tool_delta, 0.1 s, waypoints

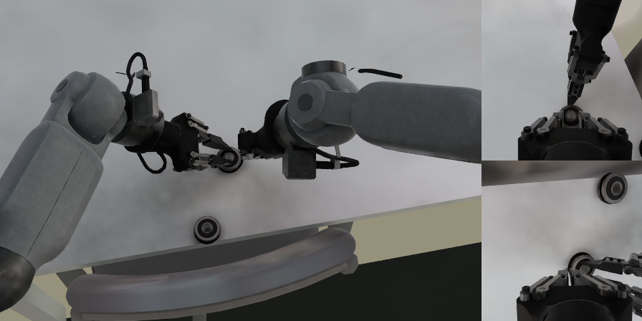R 7 1063 438, -32 93 17, -95 -31 -10, 6. L -22 1053 435, 68 73 8, 10 1 -99, 25. Camera 1083, 0 93 38, 100 0 0

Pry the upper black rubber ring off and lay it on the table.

R503500506500500500501 L489505504500498499501
